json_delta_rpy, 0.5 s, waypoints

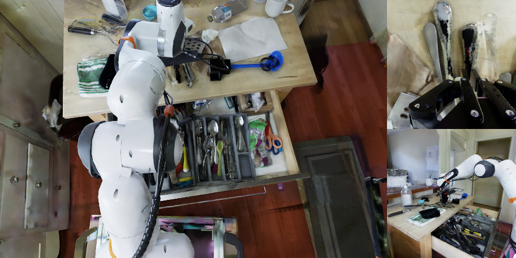R 700 -42 16, 0 0 -100, -20 98 0, 13. Camera 123 -124 933, 31 0 -95, 2 -100 0

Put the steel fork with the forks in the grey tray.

{"arm": {"position": {"x": -31.3, "y": -10.4, "z": 74.9}, "rotation": {"roll": 0.0, "pitch": -0.1, "yaw": -0.4}, "grip": 0.00}}
